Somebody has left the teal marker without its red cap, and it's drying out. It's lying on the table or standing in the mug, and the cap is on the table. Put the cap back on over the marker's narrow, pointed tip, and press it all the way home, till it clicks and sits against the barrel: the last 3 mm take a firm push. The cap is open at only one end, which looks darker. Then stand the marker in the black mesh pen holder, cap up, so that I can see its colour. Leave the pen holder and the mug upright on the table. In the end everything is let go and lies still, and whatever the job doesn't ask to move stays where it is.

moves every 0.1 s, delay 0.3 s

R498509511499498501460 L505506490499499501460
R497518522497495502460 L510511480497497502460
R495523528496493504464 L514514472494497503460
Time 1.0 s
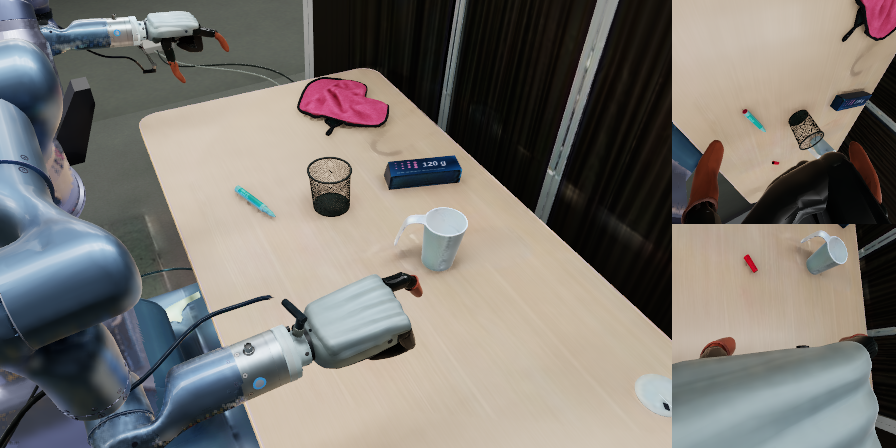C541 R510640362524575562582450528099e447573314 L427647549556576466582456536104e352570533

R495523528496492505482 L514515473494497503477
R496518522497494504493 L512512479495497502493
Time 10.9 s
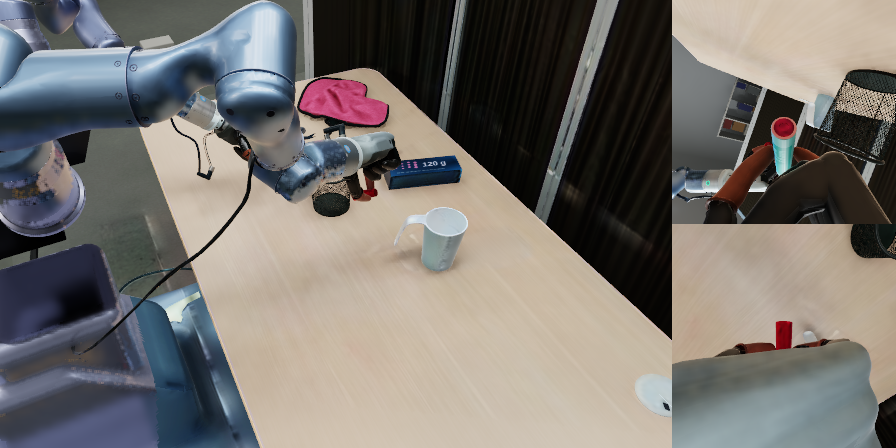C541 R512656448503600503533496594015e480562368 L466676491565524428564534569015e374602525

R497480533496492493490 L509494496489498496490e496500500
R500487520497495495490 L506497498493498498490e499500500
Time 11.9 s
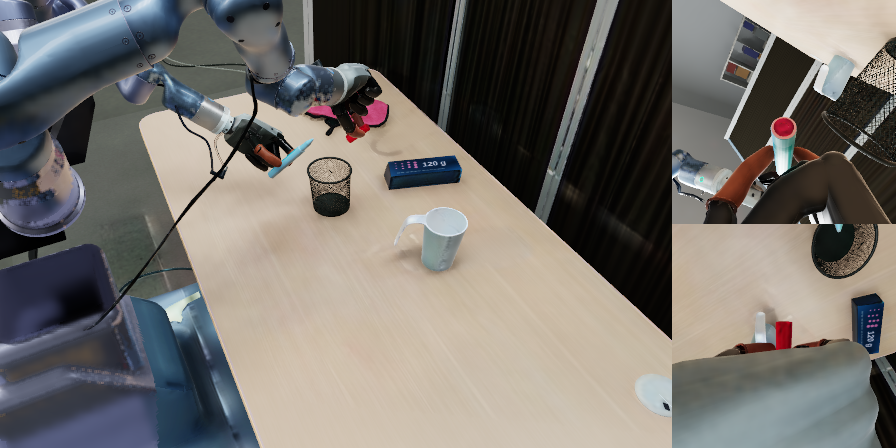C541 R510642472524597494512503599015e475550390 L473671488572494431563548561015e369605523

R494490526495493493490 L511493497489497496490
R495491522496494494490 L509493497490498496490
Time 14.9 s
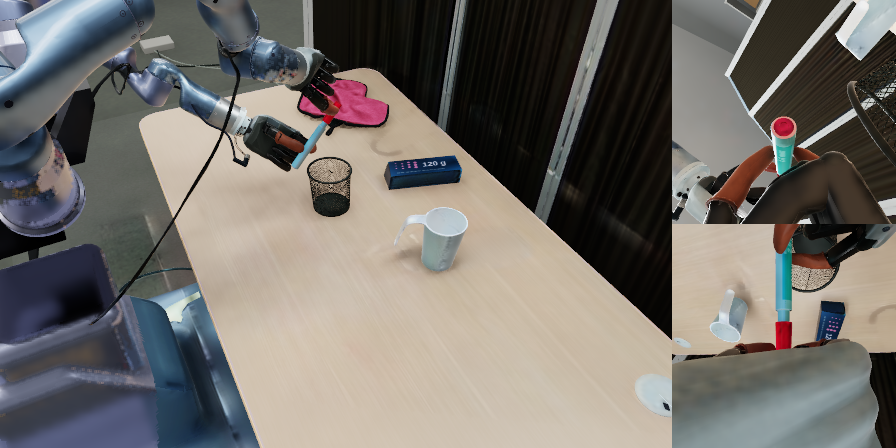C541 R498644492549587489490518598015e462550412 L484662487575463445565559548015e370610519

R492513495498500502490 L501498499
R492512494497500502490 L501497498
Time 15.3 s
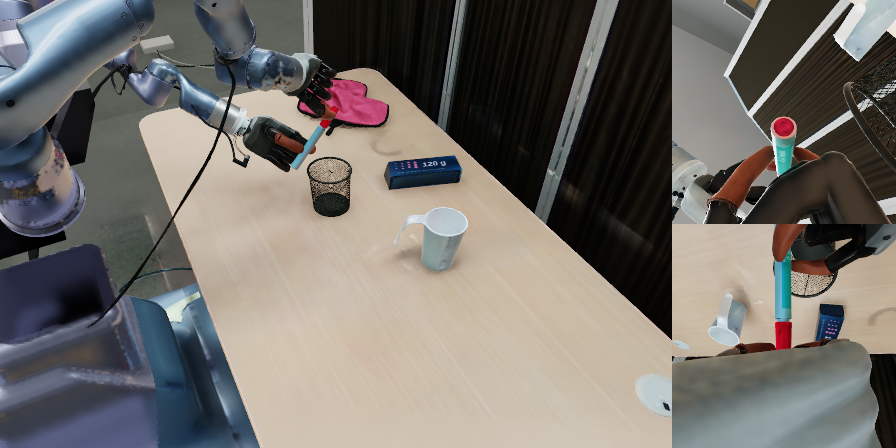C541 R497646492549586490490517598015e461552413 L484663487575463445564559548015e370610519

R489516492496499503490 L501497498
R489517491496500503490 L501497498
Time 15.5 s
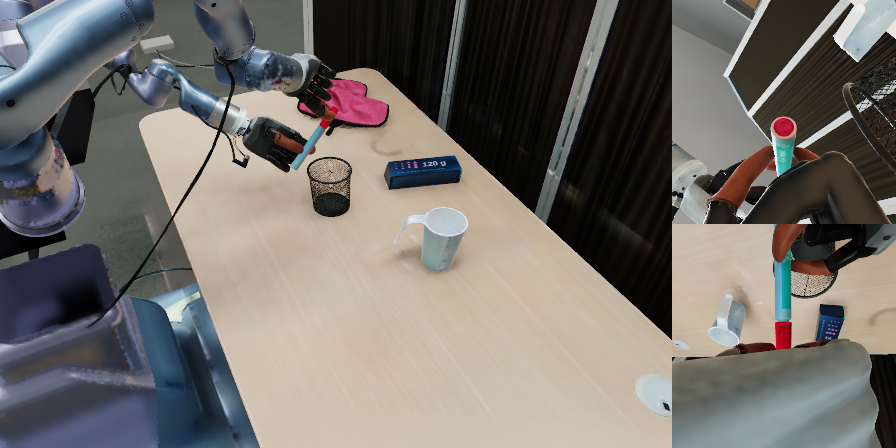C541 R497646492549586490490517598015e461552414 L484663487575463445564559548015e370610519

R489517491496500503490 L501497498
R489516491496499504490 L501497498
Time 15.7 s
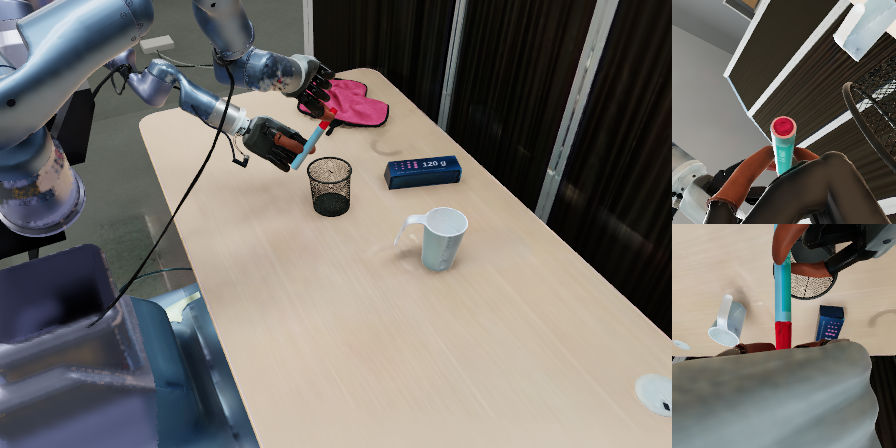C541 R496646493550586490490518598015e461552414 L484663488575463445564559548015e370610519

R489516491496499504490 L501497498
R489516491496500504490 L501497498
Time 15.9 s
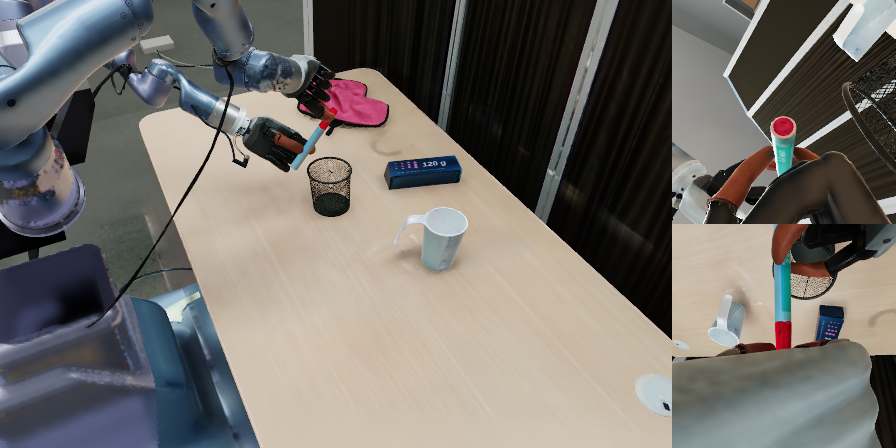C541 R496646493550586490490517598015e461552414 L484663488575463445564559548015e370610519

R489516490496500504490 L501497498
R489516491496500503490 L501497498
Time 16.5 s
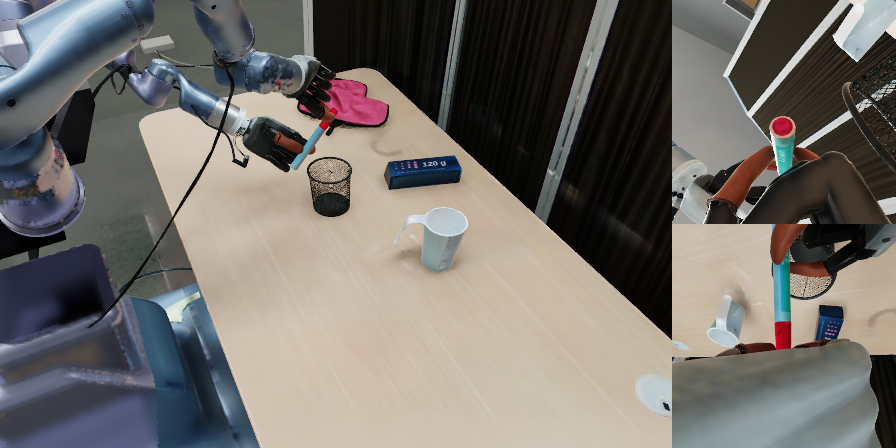C541 R496647493550586490490517598015e461553414 L484663487575463445564559548015e370610519

R488516490495500504490 L501498499
R488516490495500504490 L501498499
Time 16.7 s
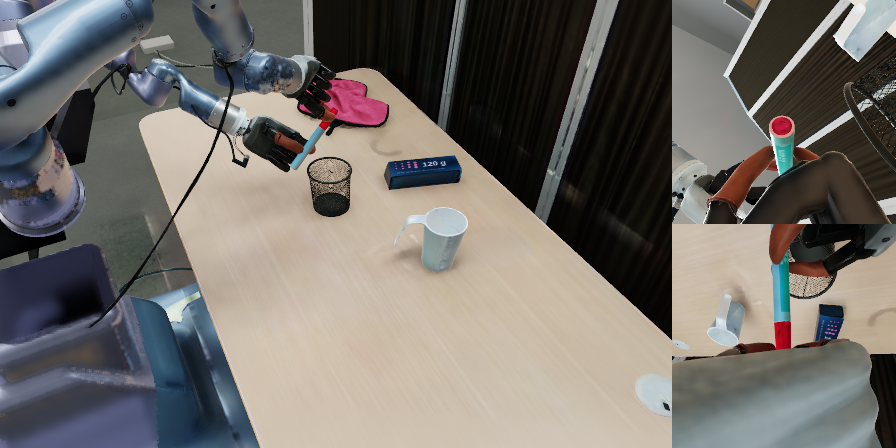C541 R497647493550586490490517598015e461553414 L484663487575463445564559548015e370610519

R488516490496500504490 L501498499
R488516490496499504490
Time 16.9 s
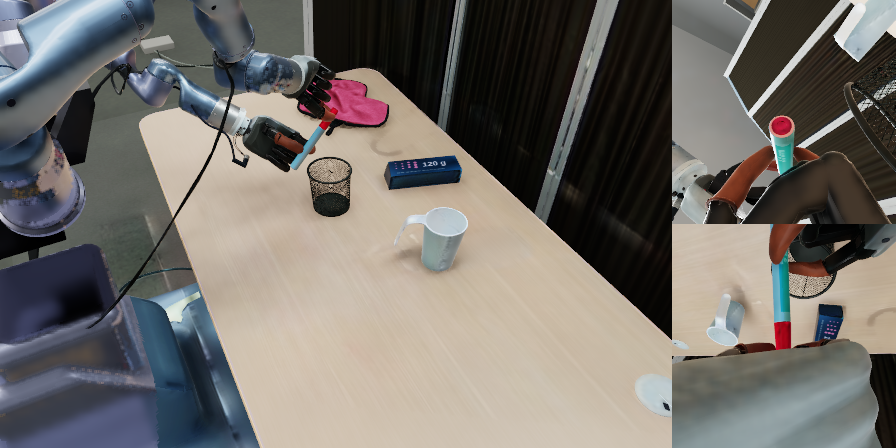C541 R497647493550586490490517598015e461553414 L484663487575463445564559548015e370610519

R488516491496499504490
R488516491495500504490
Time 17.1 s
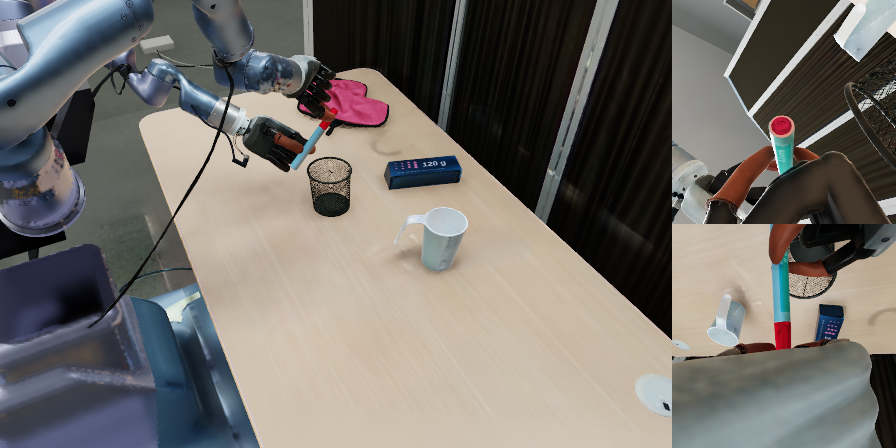C541 R497646493550586490490517598015e461553414 L484663487575463445564559548015e370610519

R488516490495500504490
R488516490496500504490
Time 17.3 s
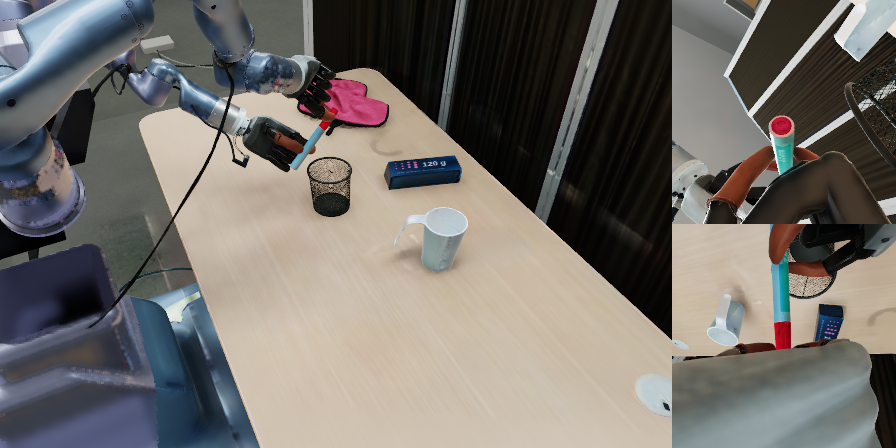C541 R497646493550586490490517598015e461553414 L484663487575463445564559548015e370610519

R488516491496499504490
R500500500500500500490
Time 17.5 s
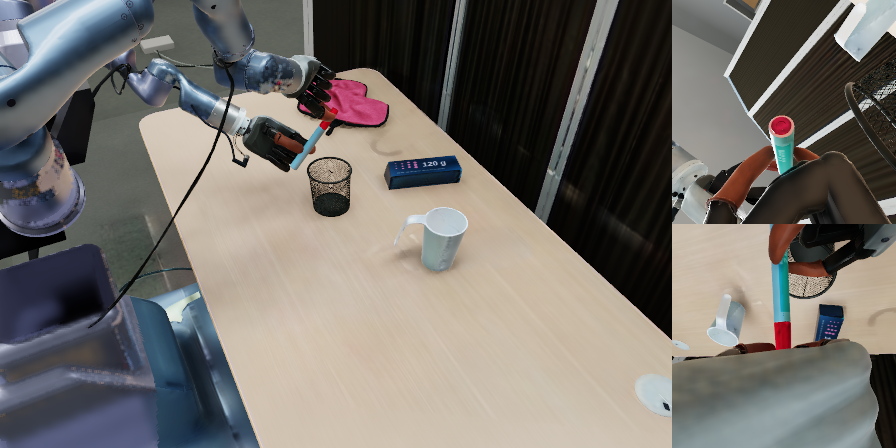C541 R497646493550586490490517598015e461553414 L484663487575463445565559548015e370610519

hold
R498502499
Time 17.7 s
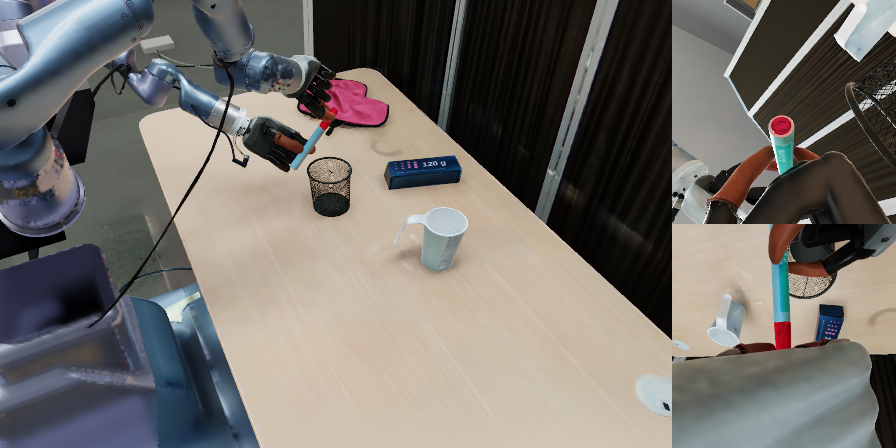C541 R497646493550586490490517598015e461553414 L484663487575463445565559548015e370610519

R497505497 L499502498
R497505497 L499502499
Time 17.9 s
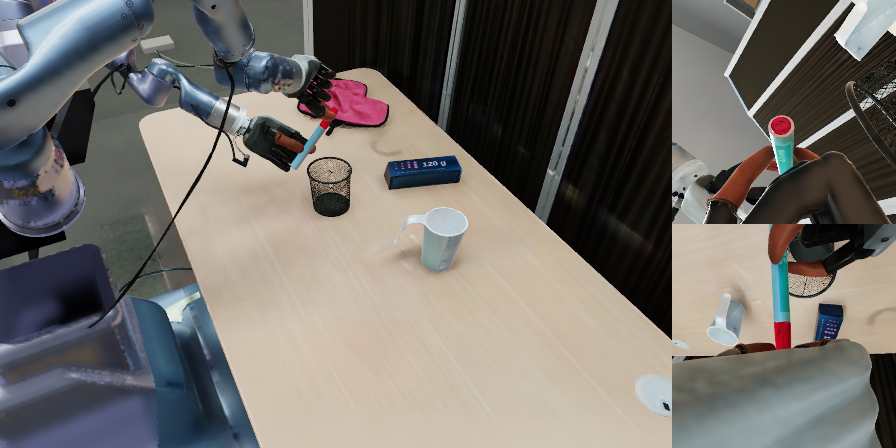C541 R497646493551586490490517598015e461553414 L484662487575463445565559548015e370610519

R499502498 L499502499
R501499499 L499502499
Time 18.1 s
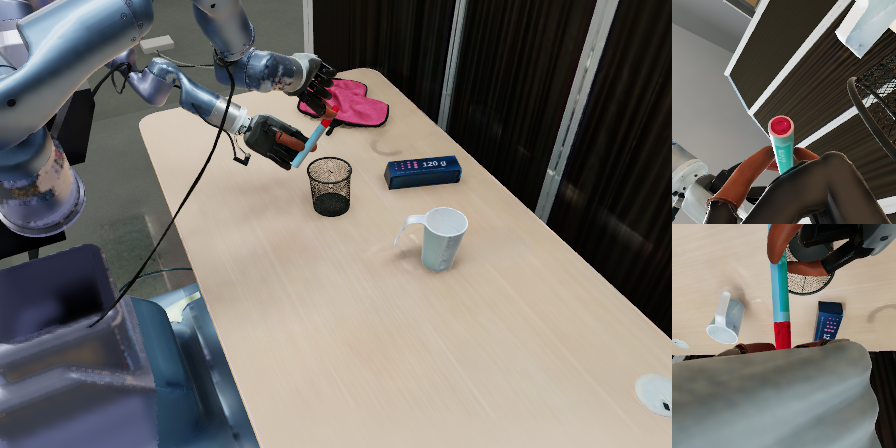C541 R497646493551586491490516598015e461552414 L484662488575462445565559548015e370610519

L499502500
L499503501
L499503501
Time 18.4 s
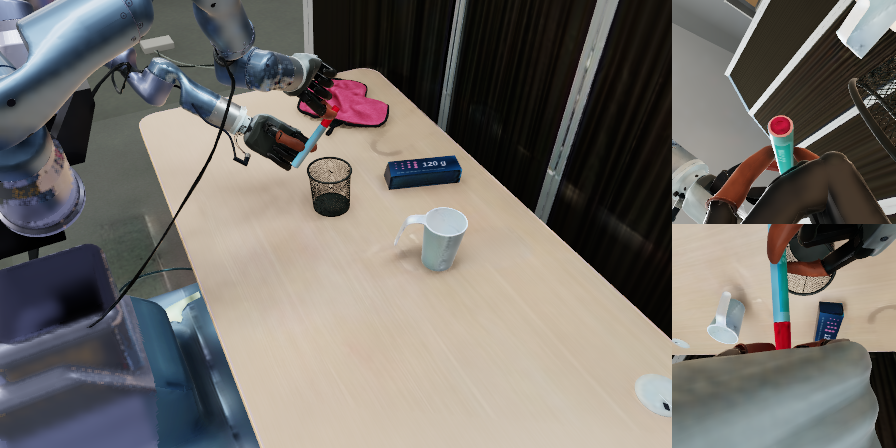C541 R497645493550586490490517598015e461552414 L484661487575462445565559548015e370610519

L499503501
L499502502
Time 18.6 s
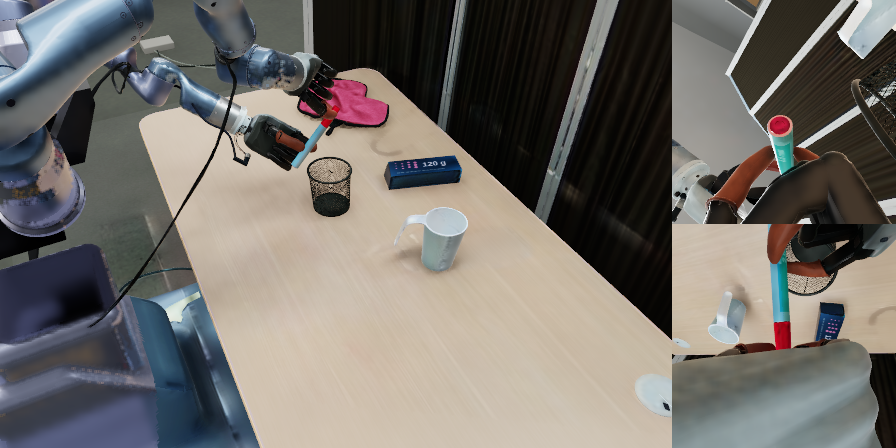C541 R497645493550586489490518598015e461552414 L484661487574462445565559547015e370610519

L499502502
L499502502
L499502502
L499502501
L500501501
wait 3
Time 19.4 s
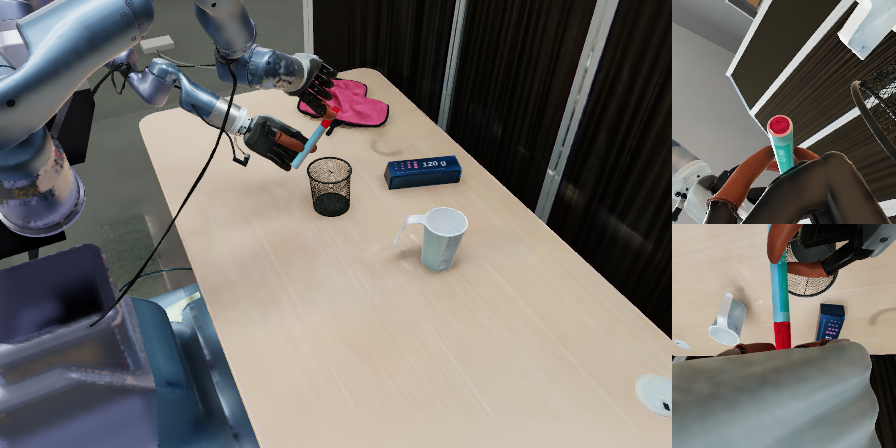C541 R497646493550586489490518598015e461552414 L484662487574462445565559547015e370610519

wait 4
L500501501500499500532
L500501501500499500532
L500500501500500500519
R499502498 L500500502500500500505
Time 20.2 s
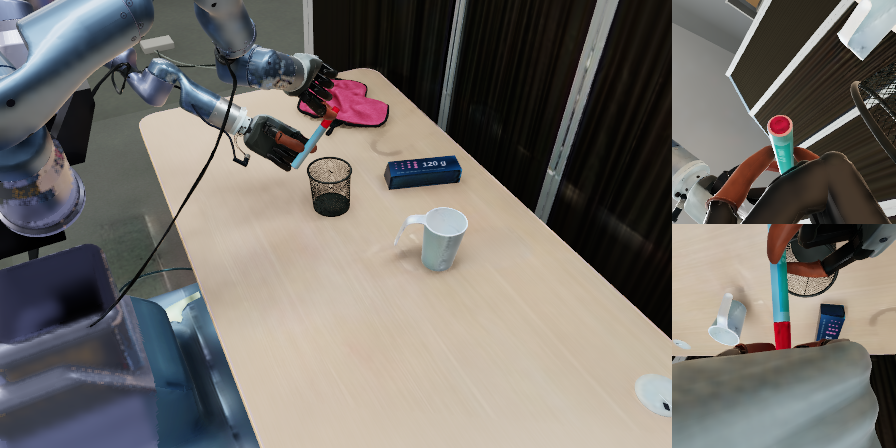C541 R497646493550586489490518598015e461552414 L484662487574462445565559548016e370610519

R499502498
R500502498
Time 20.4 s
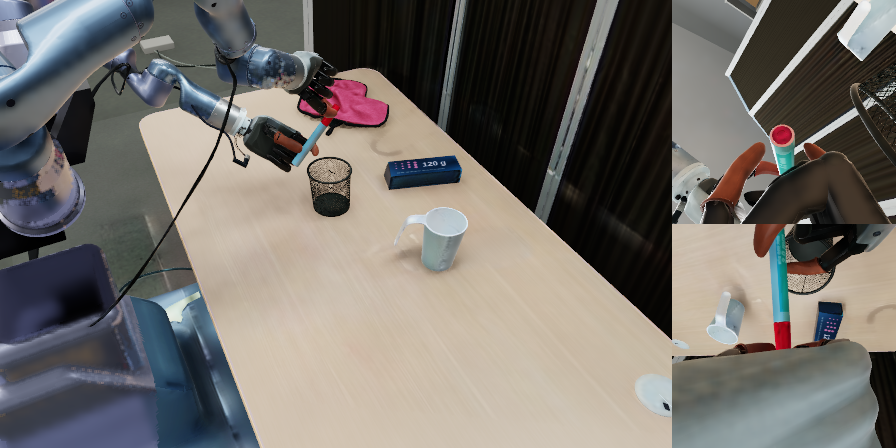C541 R497645493550586490490517598015e461552414 L484662486575462445565559548035e370610519

R500501498
hold
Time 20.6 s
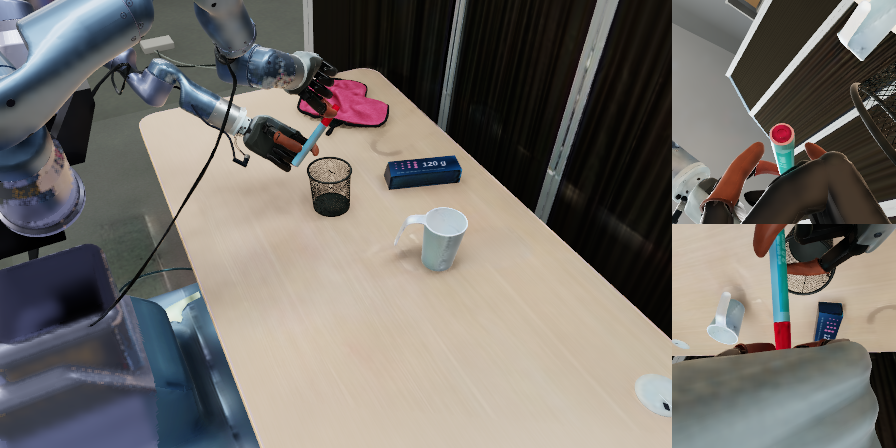C541 R497645493550586490490517598015e461552414 L484662487574462445565559548036e370610519

hold
hold
hold
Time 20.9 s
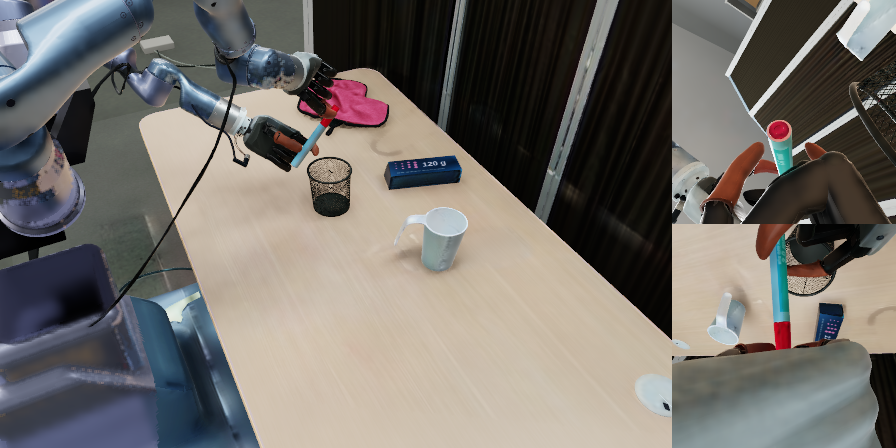C541 R497645493550586490490517598015e461552414 L484662487575462445565559548036e370610519

R511493506502497495490 L492503506
R519488511503495491490 L486506510
R516490509502496493490 L488506510
R508498510502496493490 L489504509
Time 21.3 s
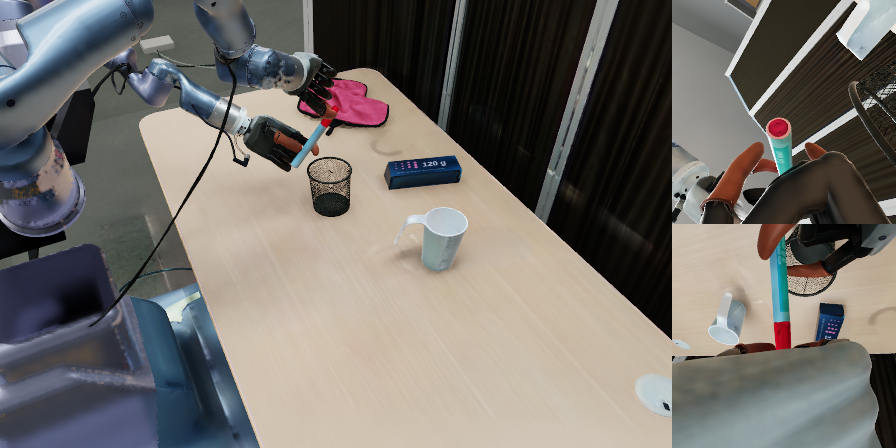C541 R498645493551586490490517598015e461552413 L484662487574462445565559547036e369610519

R507502512503495492490 L488503509
R507503511502495493490 L487505511
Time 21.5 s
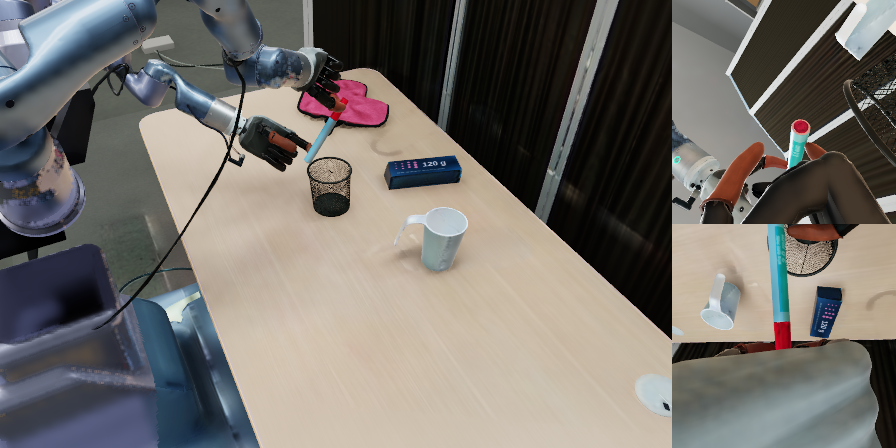C541 R502642495557582494488516598015e462553413 L481663489575462445565559548036e367610518

R505502506501498496490 L493502506
R502503505501498497490 L495500505
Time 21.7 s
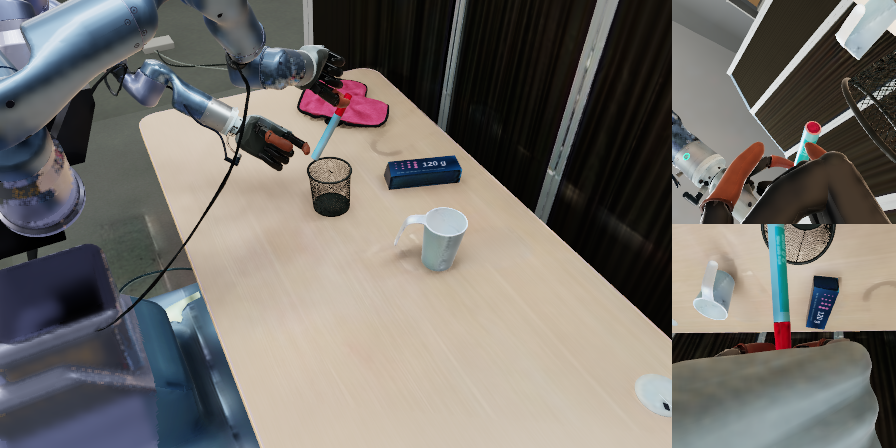C541 R504642498561579497485515598015e462555413 L479664491574462445565559547036e364610518

R503505506501498496490 L494498505
R503505506502498496490 L494498506
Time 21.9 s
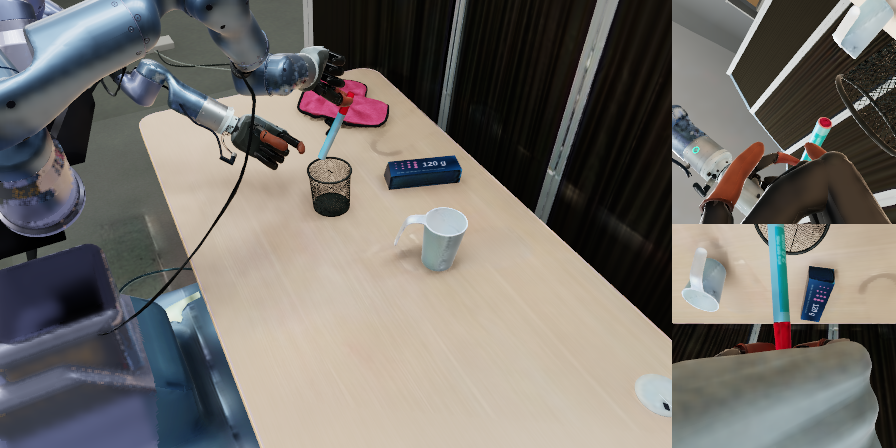C541 R505642500565576499483515597015e463558414 L477665493575462445565559548036e362610518

R503505505501498496490 L495497504
R503505505501498496490 L495497504
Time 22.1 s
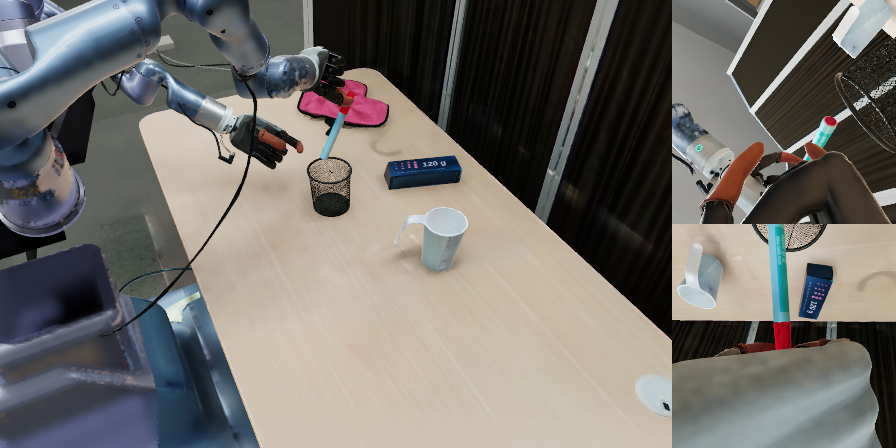C541 R506642501567575501482515597015e462560414 L476665493575462445565559548036e361610518

R503504505501498496490 L495497504
R502504503501498498490 L496498503
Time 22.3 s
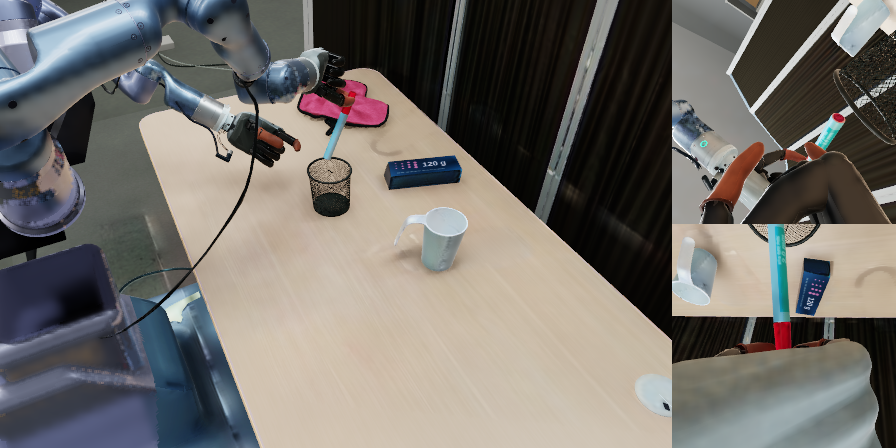C541 R506644502569572503481515597015e462563415 L474664495575462445565559548036e360609518

R501502501 L498498501
hold
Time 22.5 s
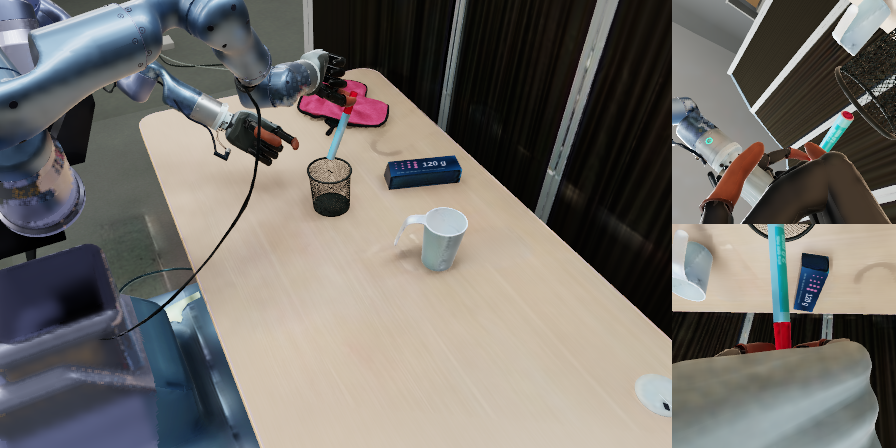C541 R507644503571571504480514597015e462565415 L474664496575463445565559548036e359608519

hold
hold
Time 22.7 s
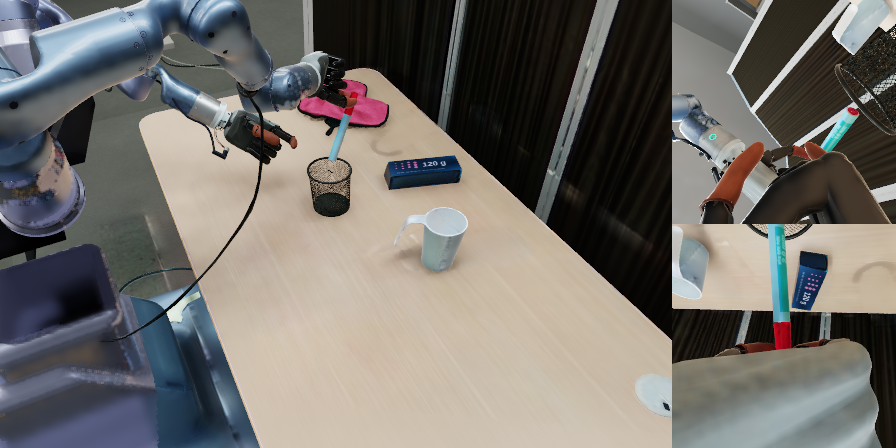C541 R507645504572570505479514597015e462566415 L473664496575463445565559548036e359608519

hold
hold
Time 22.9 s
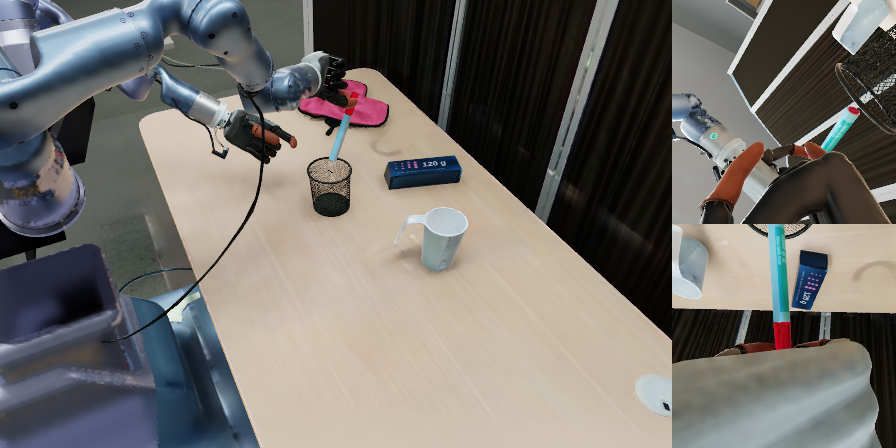C541 R507645504572570505479514597015e462567415 L473664496575462445565559548036e359608519

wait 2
R499511500
R498522499
R495533496500500499490
R495535495
R495535494
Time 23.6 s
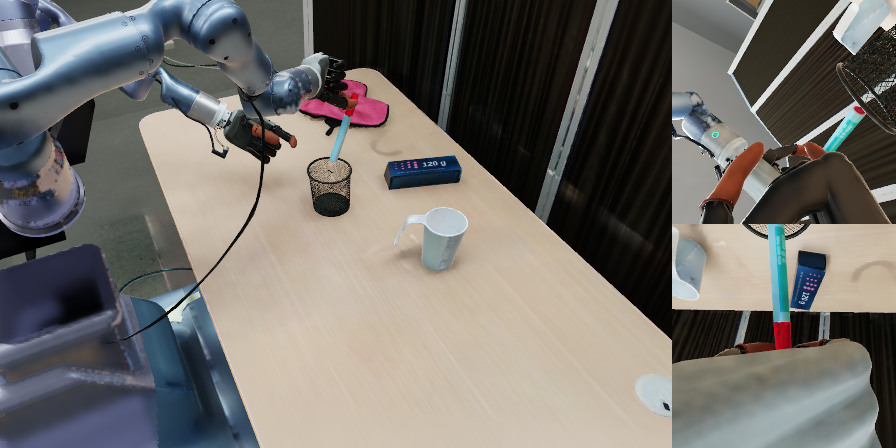C541 R507649504572570506479513597015e462571415 L473663496575462445565559548036e359608519

R497530495
R497525496
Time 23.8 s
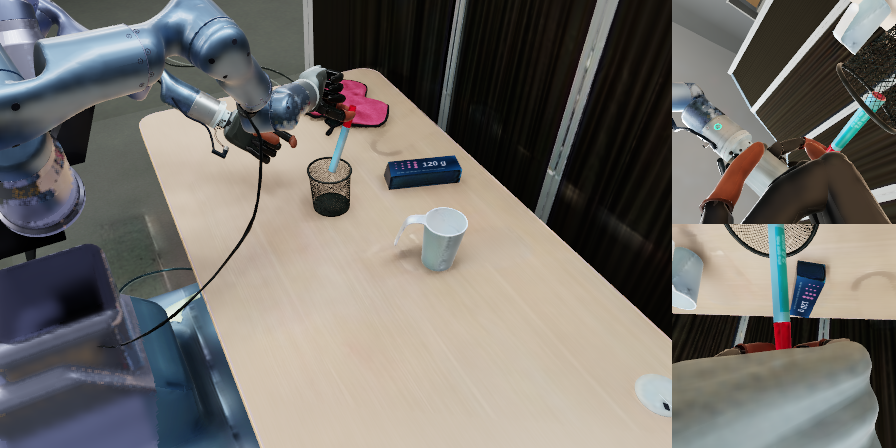C541 R506656503572569506479513597015e461577415 L473663496575462445565559548036e359608519

R498515497
R498513497
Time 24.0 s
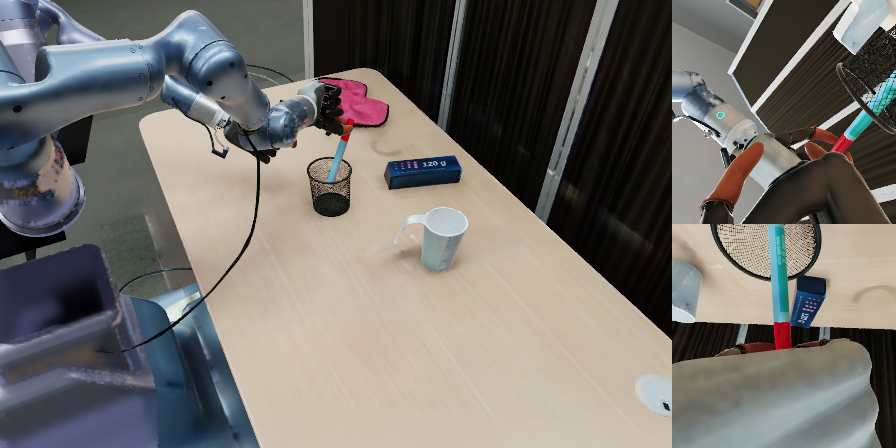C541 R505660503572569506479513597015e460582415 L473663496575462445565559548036e359608519

R500512498
R498513497
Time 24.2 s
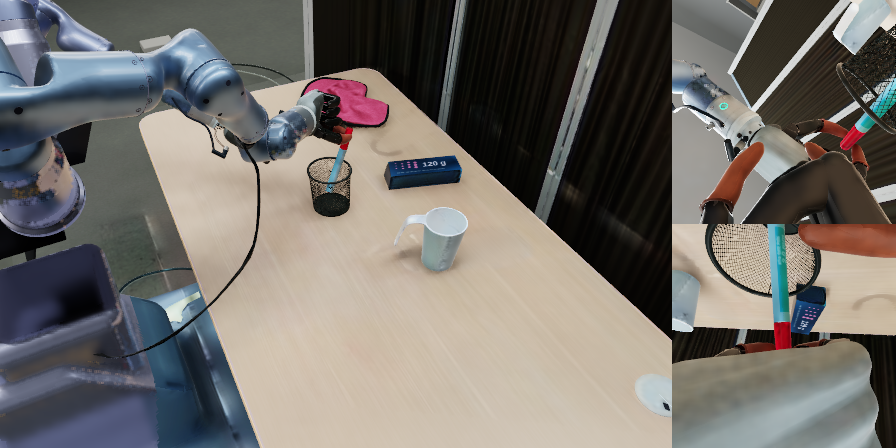C541 R505665502572569506479513597015e458587414 L473663496575462445565559548036e359608519

R498511498
R500509499
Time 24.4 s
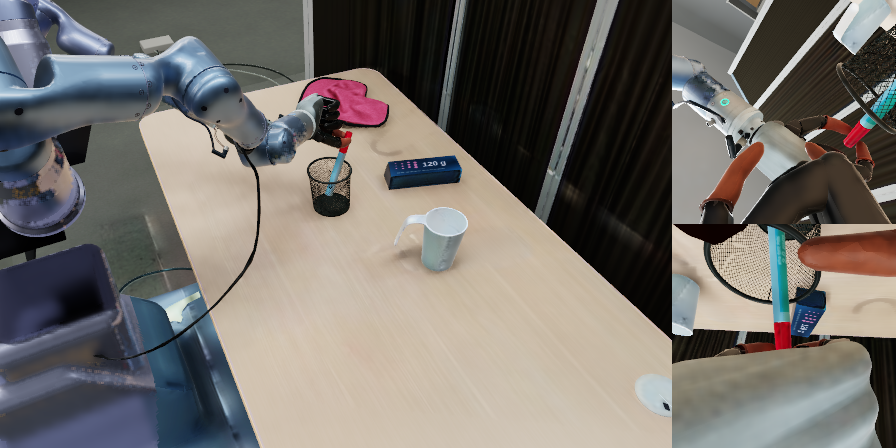C541 R504667502572569506479513597015e457589414 L473663496575462445565559548036e359608519

R500509498
R499509498
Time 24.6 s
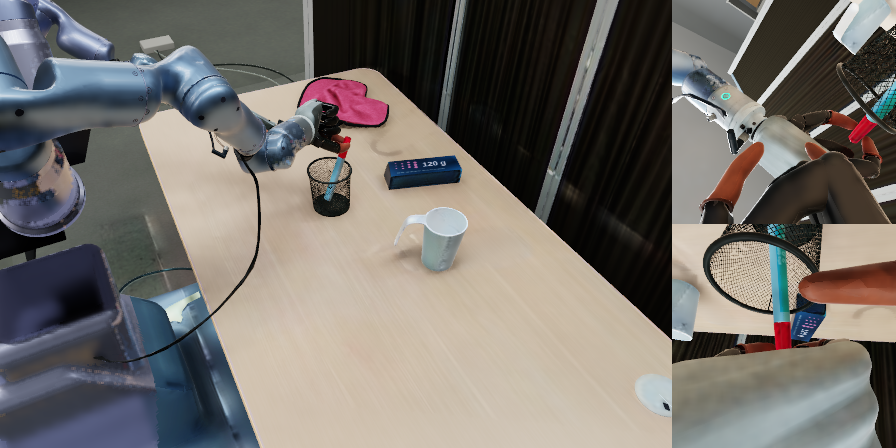C541 R504669502572569506479513597015e456592413 L473663496575462445565559548036e359608519

R499508498
R499506498
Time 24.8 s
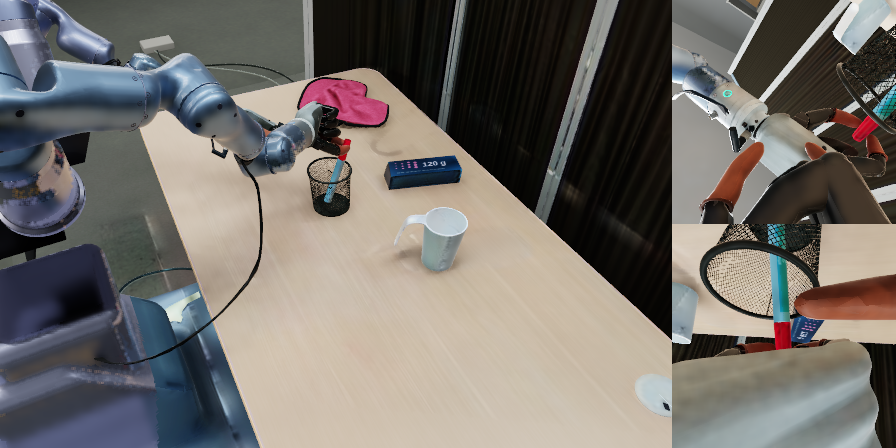C541 R504671501572569506479513597015e455594413 L473663496575462445565559548036e359608519

R500504499
R500502499
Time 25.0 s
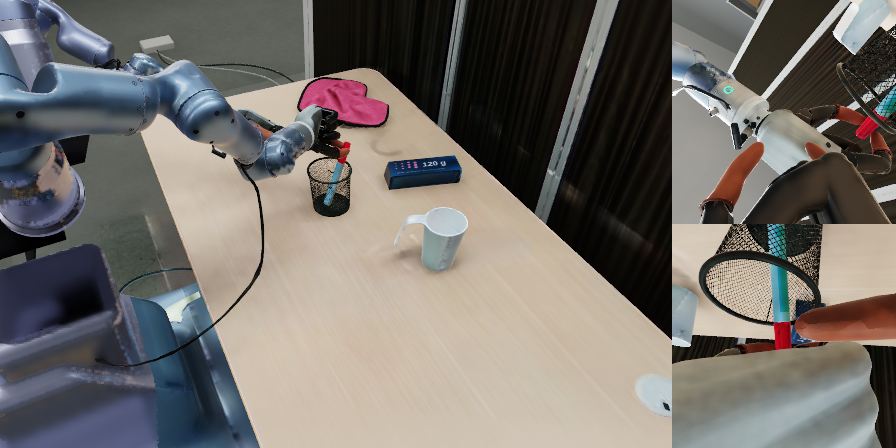C541 R504672501572569506479513597015e454596413 L473663496575462445565559548036e359608519

R500502498
R500502498
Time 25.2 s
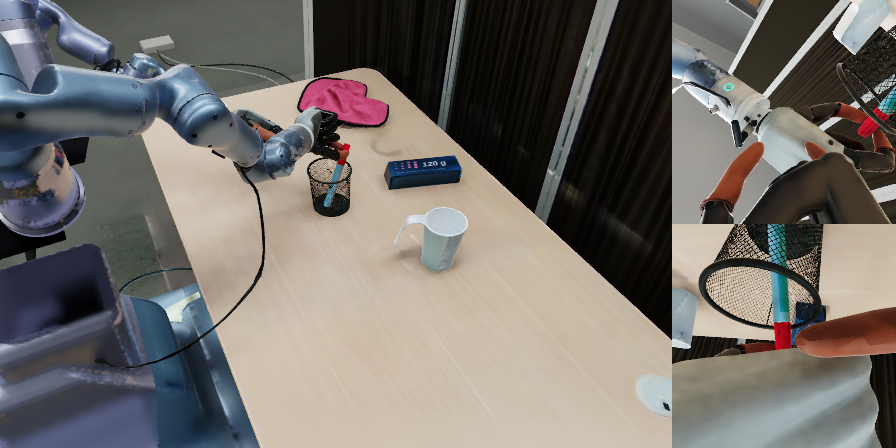C541 R504673501572569506479513597015e454597412 L473663496575462445565559548036e359608519

R500502499
R500502499
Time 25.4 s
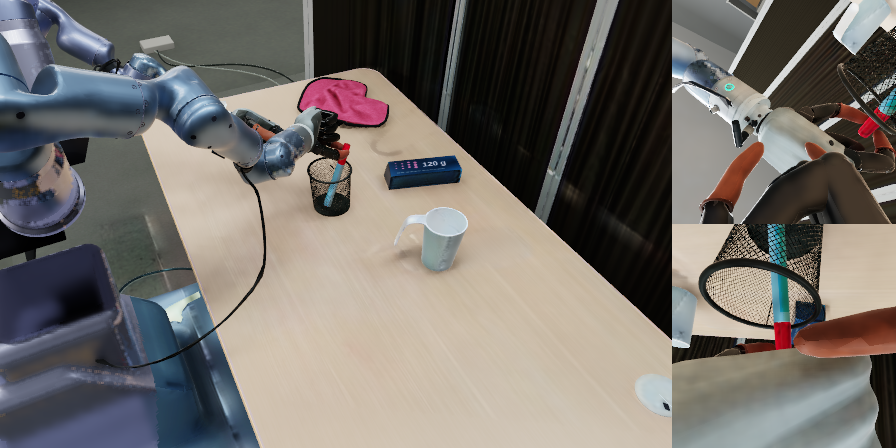C541 R504673501573568507479513597015e454597412 L473663496575462445565559548036e359608519

R499502499
R499502499
